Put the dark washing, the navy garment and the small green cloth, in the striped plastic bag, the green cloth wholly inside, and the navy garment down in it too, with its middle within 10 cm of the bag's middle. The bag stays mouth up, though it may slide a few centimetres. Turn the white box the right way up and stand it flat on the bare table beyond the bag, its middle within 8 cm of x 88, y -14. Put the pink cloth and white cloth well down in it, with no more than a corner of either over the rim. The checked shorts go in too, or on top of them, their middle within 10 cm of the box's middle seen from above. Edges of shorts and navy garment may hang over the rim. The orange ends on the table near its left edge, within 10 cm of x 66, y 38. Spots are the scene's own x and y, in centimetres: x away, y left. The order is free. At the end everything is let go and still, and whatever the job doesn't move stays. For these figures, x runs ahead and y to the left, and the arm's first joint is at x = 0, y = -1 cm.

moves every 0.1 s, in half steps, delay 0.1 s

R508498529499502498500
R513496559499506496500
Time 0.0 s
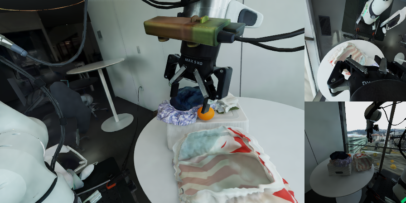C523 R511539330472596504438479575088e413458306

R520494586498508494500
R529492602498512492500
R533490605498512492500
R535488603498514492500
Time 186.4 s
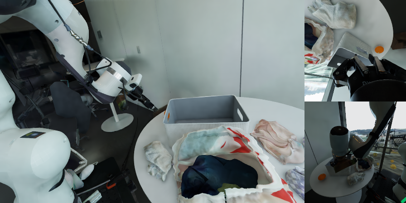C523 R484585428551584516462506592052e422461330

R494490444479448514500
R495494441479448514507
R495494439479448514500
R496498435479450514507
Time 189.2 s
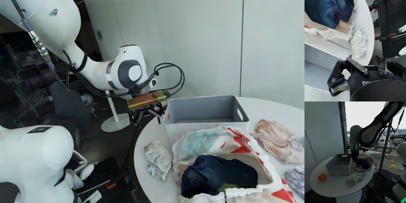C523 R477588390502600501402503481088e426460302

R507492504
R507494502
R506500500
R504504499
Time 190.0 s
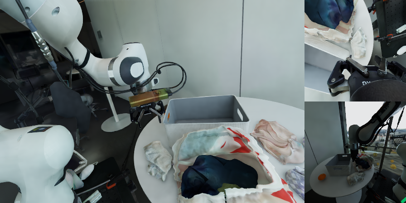C523 R478587390500600499402500481088e427460303

hold
hold
R499528498
R501558496
R500586494
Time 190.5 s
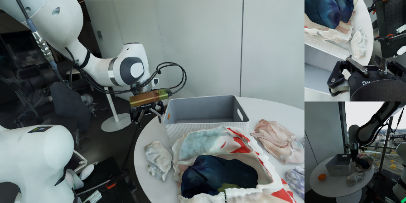C523 R478588390500600499402500481088e427460305

R502606491501502498500
R501612489
R503614489
R507612488
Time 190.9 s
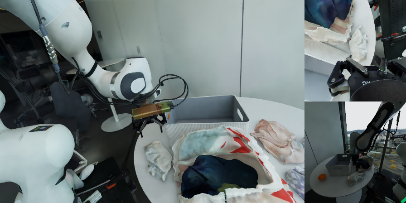C523 R477601389498600500402498482088e427460317

R509612487
R513612486496500493500
R513610486496500493500
R515602486494498493500
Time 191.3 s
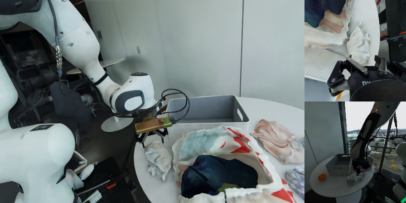C523 R476616389497600502401498483088e424463336

R519588487494498493500
R522572490497498495500
R521556493
R517544495
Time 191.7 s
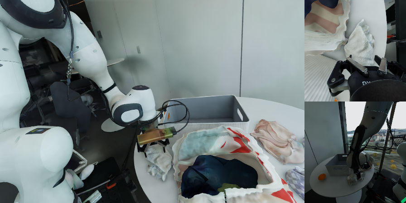C523 R476628388499600499402499482088e424470352

R515534496
R514528496
R511520493
R510522491
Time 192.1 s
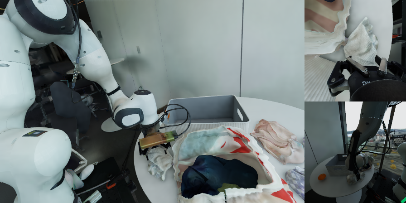C523 R477633388499600500402499482088e427473356

R510526489
R510528489
R510530489
R509526487498502499460
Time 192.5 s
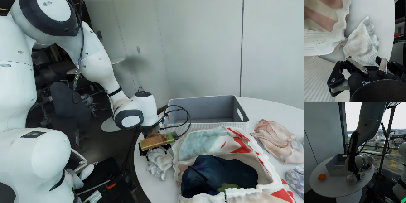C523 R477634389499600501402499482088e428474357

R509522487498502499460
R509520487498502499460
R502520483496500499460
R494524477494500502460
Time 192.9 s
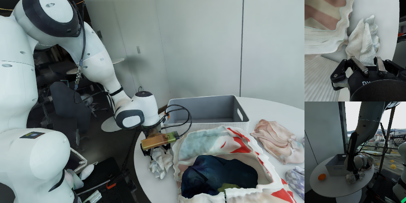C523 R479634390501600502402501483064e428474358

R491526473494500502460
R491526473494500502460
R491526473494500502460
R491526473494500502490
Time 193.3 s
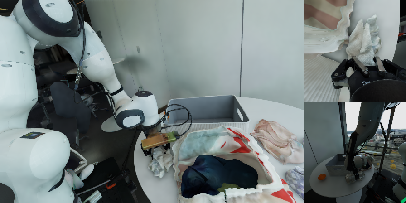C523 R480634390501600502402501483060e428474358

R491526473494500502490
R491526473494500502490
R491526473494500502490
R491526473494500502490
R491526473494500502490
R491526473494500502490
R491526473494500502490
R491526473494500502490
R491526473494500502490
R491526473494500502490
R491526473494500502490
R489508472494500502490
R487490472494500502490
R484472471494500502490
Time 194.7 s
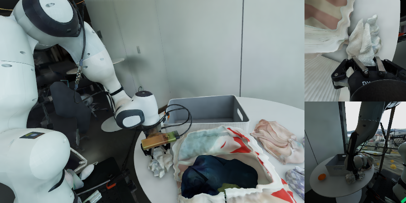C523 R480634390501600502402502482060e428474358

R482456470494502502490
R479414474
R475376482
R470348487503504505490
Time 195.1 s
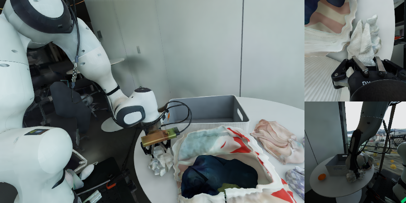C523 R481628388503600497402503480060e425471353

R456338489506506509490
R451336488509508512490e549444204
R453334485511508512490e542470208
R471330493513498509490
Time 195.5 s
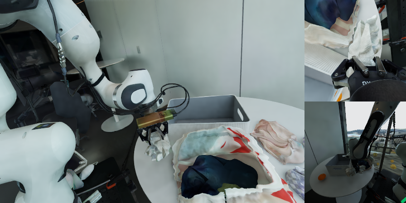C523 R480608388503600494402502480059e425462329

R494332502514490505490
R523352510509476502490
R544374518506464498490
R540420510501470496490
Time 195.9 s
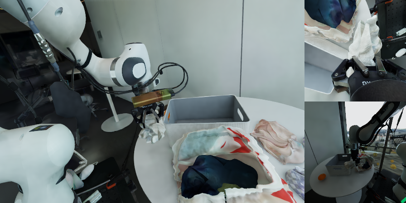C523 R480585389498600500404498474059e428461301

R527458501499480496490
R509486496497490497490
R502498493497494497490
R500498494497496497490
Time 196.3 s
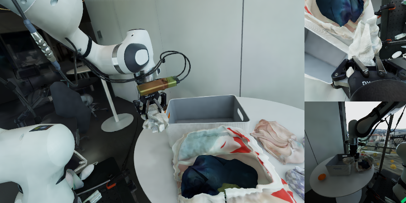C523 R484578391499600501406499465059e429461298

R502498493497496497490
R503498495
R503498497
hold
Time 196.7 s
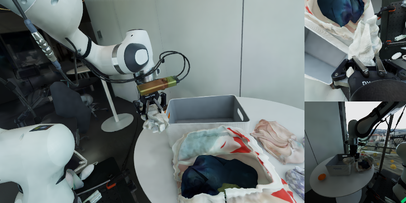C523 R484578390500600500407500463059e429461298

hold
hold
hold
hold
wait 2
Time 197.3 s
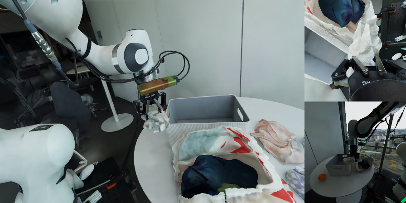C523 R484578390500600500407500463059e429461298

hold
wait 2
R526500512500488500490
R552500526500476500490
R576502538500466500490
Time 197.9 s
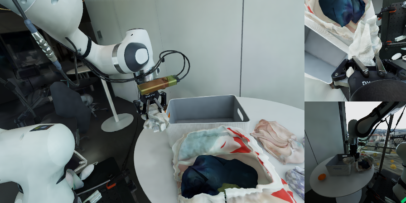C523 R485577391500600500408500460059e429461298

R591504547498460501490
R597506553498458499490
R602508558497458497490
R606508559496458493490
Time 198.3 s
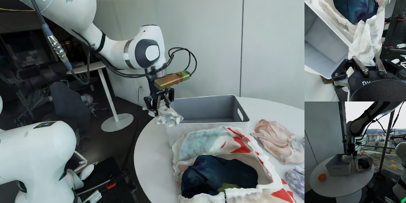C523 R495577395497600502417499444059e431461309

R610508558494456491490
R614510557493456489490
R615512553491456490490
R616518548492456492490
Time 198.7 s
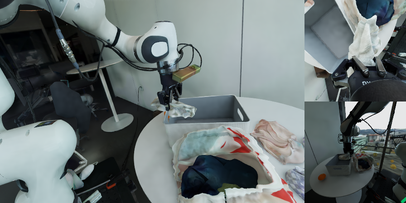C523 R508575404498600504431501428059e426462331

R613522545492456494490
R611524544493456498490
R609524546496456499490
R606530549498454501490
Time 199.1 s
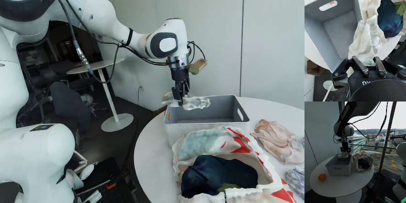C523 R522575410501600500448501414059e426469350

R604538551499454502490
R592564544499462502490
R581588541499470504490
R569604536499476504490
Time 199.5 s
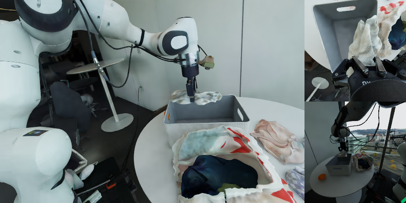C523 R535576416502600500467500405059e433477359

R550616526501484504490
R538624517501490504490e556566539
R528626511503496503490
R525626510506498500490
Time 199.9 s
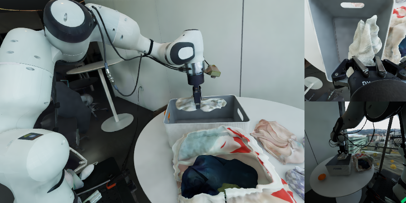C523 R539589419501600497475497403059e439485366

R523626509506500500490
R520626507508500500490
R519628503506500500490
R519622501506500500490
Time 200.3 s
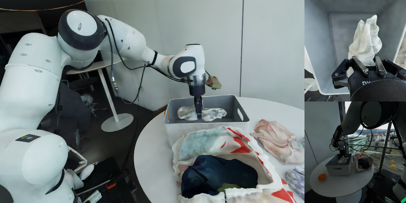C523 R540604420500600497476497403059e443491370

R518612499506500500490e544550511
R519598501508500500490e543544507
R521578501508500500490
R520566497506502500490
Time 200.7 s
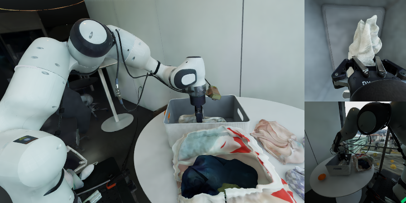C523 R540616420500600497476497403059e446496372

R518558497506502500490
R516556500506502500490
R516556500508502500490
R516556500508502500490
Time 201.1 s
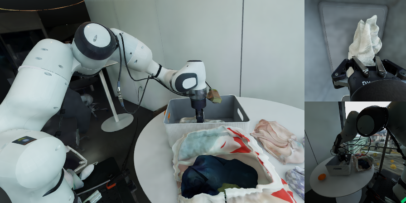C523 R540620420501600496476497403059e447499373

R516554498508502500490
R516554498507502502490
R514554498507502502490
R514548498509502502530e531522494
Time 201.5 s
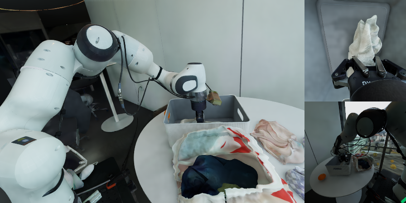C523 R540623420501600496476497403059e448500373

R514544498509502502530e530518494
R515538496508502500530
R515534494506502500522
R513532495506500500513
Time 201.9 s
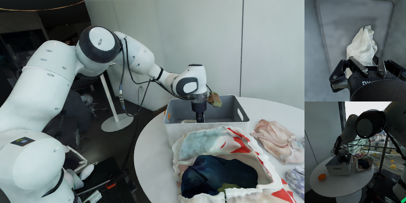C523 R541624420500600497476498403079e449501373

R511534495
R511530493
R509524494
R504512499
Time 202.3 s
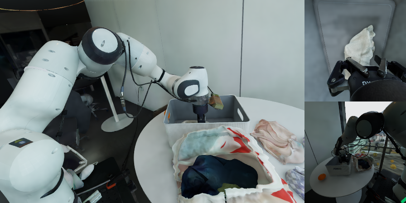C523 R542627419500600499476499403088e451502373

R502504506
R498498509
R498496507
R498496501
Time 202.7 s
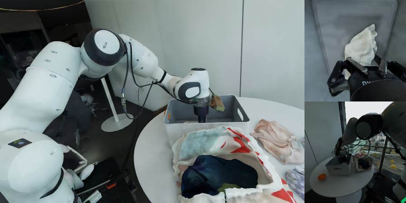C523 R543629420500600500476500403088e452503373

hold
R497498497
R497498497
R497498497
R497498497
R497498497
R497498497
R497498497
R497498497
R497498497
R497500497
R495500497
R495500497
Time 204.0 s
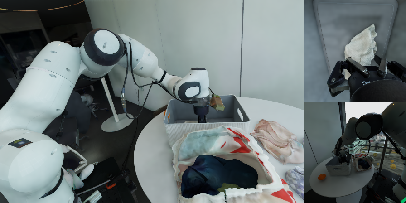C523 R543628420501600500476500403088e452503373

hold
hold
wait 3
R501472504
R502446508
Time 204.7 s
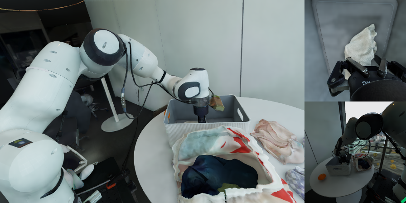C523 R542628419500600500476500403088e451502373

R501424510
R499408513
R501406512
R500410508
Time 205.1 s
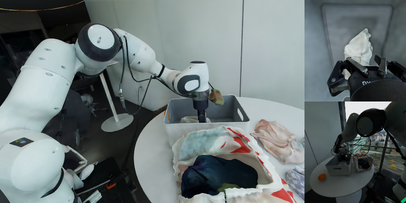C523 R543619421500600502476502403088e450499372

R502438501
R504466499494502500500
R505488495493502498500
R505500495491504498500
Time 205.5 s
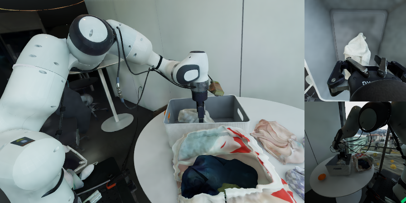C523 R542610423499600503477503403088e448494369

R507500494493504498500
R507500496493502498500
R508500498495502497500
R504500501
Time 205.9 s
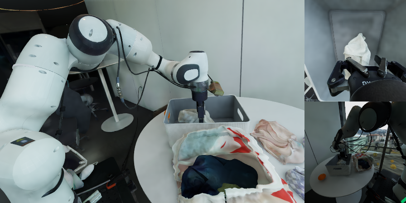C523 R542610422500600501476501403088e448494369

R503500505
R503502505
R503502503
R502504501
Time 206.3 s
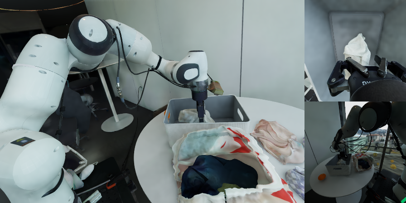C523 R543609422500600500475500403088e448494369

R502504501
R502504501
hold
hold
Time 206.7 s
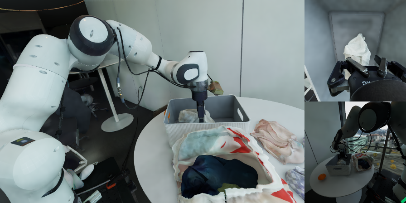C523 R543610422500600500476500403088e448494370

hold
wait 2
R510498508500506500500
R516496514500512500500
R522496519500514500500
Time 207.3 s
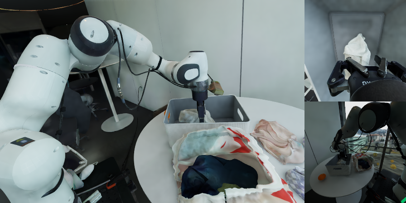C523 R543609422500600500474500403088e448495370

R523498519500514500500
R519502516500510500500
R516502514500508500500
R515502517500508500500
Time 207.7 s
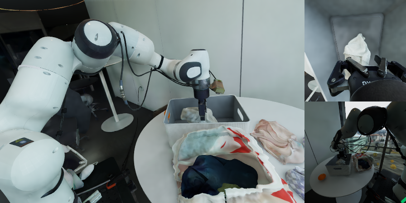C523 R546609424501600499468499405088e450497370

R515500519501510502500
R517500518502510501500
R515500517502508499500
R510502514502522499500
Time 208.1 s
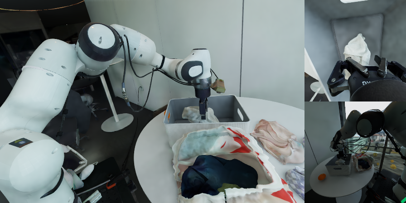C523 R548608426500600498464499407088e451500371

R503502512502536501500
R501502510502558501500
R502500508504574499500
R502500506502590499500
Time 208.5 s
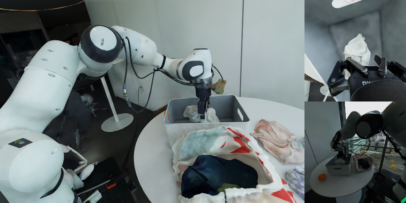C523 R549609427500600499446499416088e452501372

R500500506501600498500
R498500509501608498500
R498498509501610498500e484508517
R498498509499612498500e483508515
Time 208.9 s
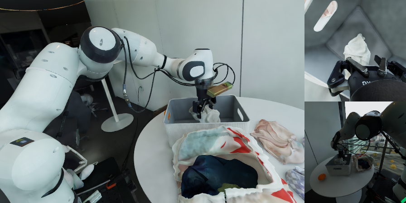C523 R549609426499600499412499453088e451502373

R498498507501612498500
R500496506501612498500
R500496506501612498500
R499496504499614498500
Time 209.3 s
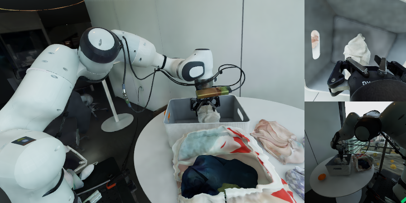C523 R549609427499600499400499509088e450503374

R499496504499614496500
R501496504499614496500
R501496504499612496500
R501496504499612496500
